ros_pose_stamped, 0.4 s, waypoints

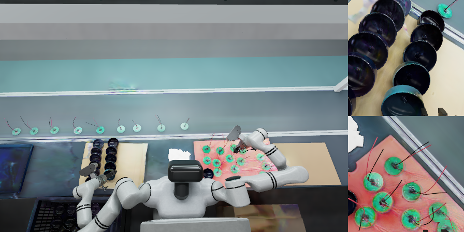R 270 -362 187, 15 -1 -99, 75 -65 12, 24. L 152 407 84, 42 -16 -89, 38 -86 33, 23. Camera -102 48 1338, 46 -2 -89, -2 -100 1
right_pose: {position: {x: 0.2695, y: -0.3616, z: 0.1867}, orientation: {x: 0.907, y: 0.415, z: 0.066, w: 0.034}}
right_gripper: {position: 0.0238}
left_pose: {position: {x: 0.1516, y: 0.4066, z: 0.0835}, orientation: {x: 0.946, y: 0.227, z: 0.192, w: 0.129}}
left_gripper: {position: 0.0229}

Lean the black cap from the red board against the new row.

right_pose: {position: {x: 0.2696, y: -0.3617, z: 0.1870}, orientation: {x: 0.907, y: 0.415, z: 0.066, w: 0.035}}
right_gripper: {position: 0.0241}
left_pose: {position: {x: 0.2118, y: 0.3769, z: 0.1139}, orientation: {x: 0.936, y: 0.302, z: 0.129, w: 0.128}}
left_gripper: {position: 0.0244}
